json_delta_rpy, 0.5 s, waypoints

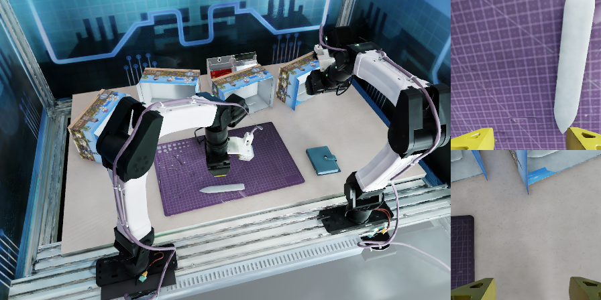R 339 -305 200, 57 -1 -82, -1 -100 0, 43. L 214 44 87, 15 -4 -99, -98 11 -16, 44. Camera -438 176 856, 67 -16 -73, -24 -97 -1

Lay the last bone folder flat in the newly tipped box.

{"right": {"position": {"x": 0.0, "y": 0.0, "z": -0.1}, "grip": 0.47}, "left": {"position": {"x": -28.3, "y": -3.3, "z": -3.2}, "rotation": {"roll": 1.8, "pitch": 8.6, "yaw": -0.5}}}
